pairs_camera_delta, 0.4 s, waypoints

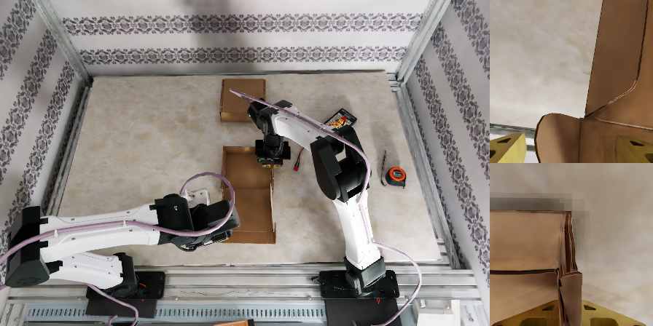R 83 5 1078, 2 51 86, 100 0 -3, 5. L -82 171 867, 17 21 96, 95 -31 -10, 49. Camera 966, -2 -50 -87

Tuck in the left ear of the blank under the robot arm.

R: position x=+0 y=+1 z=+0 rotation rx=-0.1 ry=+0.1 rz=+0.0 grip=-5 | L: position x=+7 y=-5 z=-8 rotation rx=+0.8 ry=-1.9 rz=+10.9 grip=-15
